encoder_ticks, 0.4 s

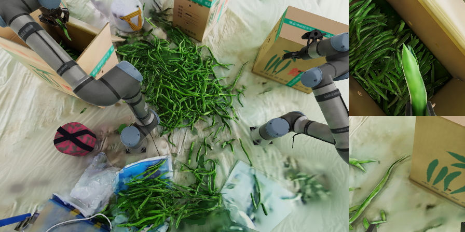R joints -72 -52 -113 -78 81 16, 368 -517 401, 47 -1 -88, 0 -100 1, 87. L joints -46 -101 -47 -114 86 21, 502 731 534, 16 6 -99, 38 -93 0, 17. Camera -261 245 1196, 35 -6 -93, -7 -100 4
1234,1453,757,1164,2969,2225,87,1523,899,1518,757,3031,2289,17

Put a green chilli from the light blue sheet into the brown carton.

1234,1453,757,1164,2969,2225,87,1531,931,1358,885,3031,2287,17
